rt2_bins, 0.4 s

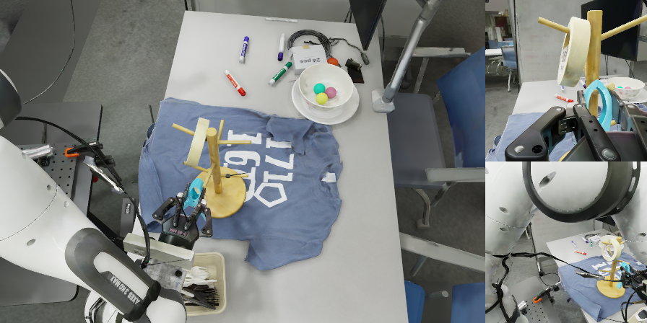R 519 -117 245, 35 94 0, 94 -35 -3, 33. Camera 597 -419 997, 4 44 -90, 100 -7 1

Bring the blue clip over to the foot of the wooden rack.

0 129 130 126 128 128 129 255
